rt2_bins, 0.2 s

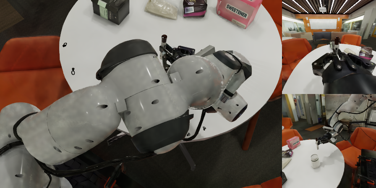R 589 -26 192, 31 94 -10, 95 -32 -1, 17. Camera -85 -378 1162, 42 28 -86, 56 -83 0

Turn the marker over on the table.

0 104 137 128 128 128 128 255
